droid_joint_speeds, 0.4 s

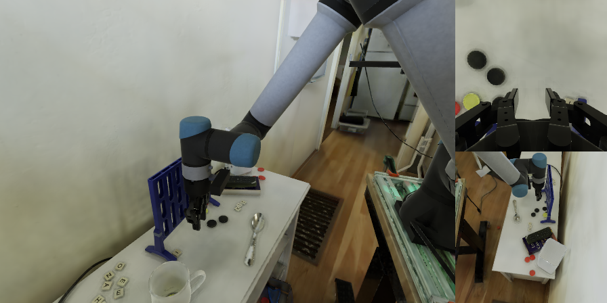R joints -183 -52 110 -149 -90 172, 574 106 73, 0 0 -100, -9 100 0, 37. Camera 323 548 525, 32 -85 -42, -93 -36 1

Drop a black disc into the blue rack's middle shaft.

[-0.08, 0.03, 0.03, -0.07, 0.00, -0.01, 0.57]
